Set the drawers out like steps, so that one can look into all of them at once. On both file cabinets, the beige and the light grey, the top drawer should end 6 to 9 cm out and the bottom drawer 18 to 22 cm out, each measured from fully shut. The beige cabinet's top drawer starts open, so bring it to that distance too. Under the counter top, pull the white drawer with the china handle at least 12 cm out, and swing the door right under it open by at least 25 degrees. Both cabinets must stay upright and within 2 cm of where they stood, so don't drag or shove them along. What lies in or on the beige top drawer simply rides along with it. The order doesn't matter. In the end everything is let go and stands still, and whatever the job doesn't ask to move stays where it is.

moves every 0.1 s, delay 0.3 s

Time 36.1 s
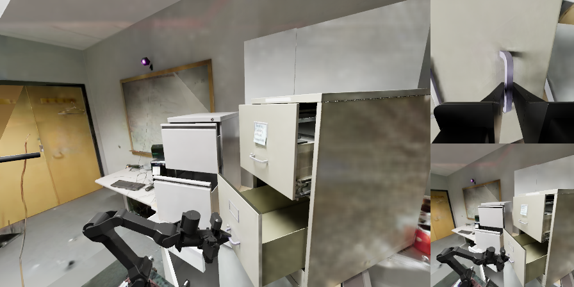C513 R512635402590529532473596490008

R488497496500501501540
R480494492500502500540
R474492490500503500531
R472492490500503500521
R482495494
R494499497
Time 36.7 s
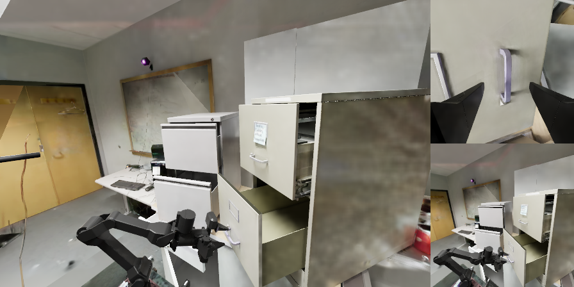C513 R506633400590529531472596490075

hold
hold
hold
hold
hold
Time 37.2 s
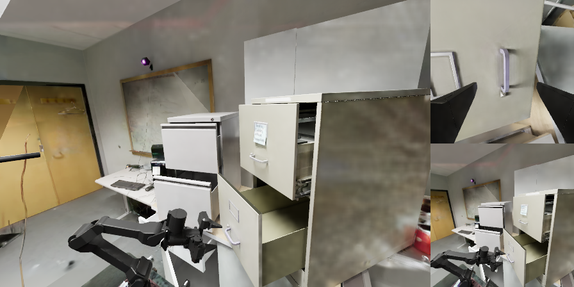C513 R501632398591530529472596491086

hold
hold
hold
hold
hold
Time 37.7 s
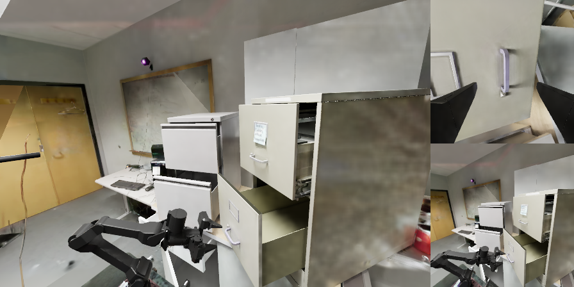C513 R501632398591530529472596491086

hold
hold
hold
hold
hold
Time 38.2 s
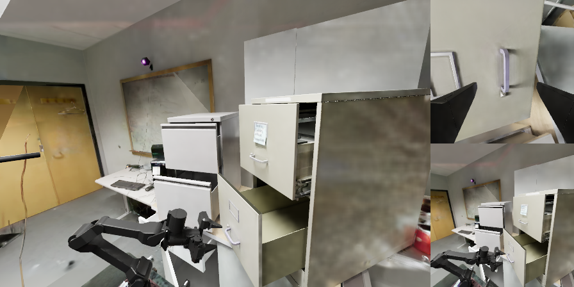C513 R501632398591530529472596491086

done
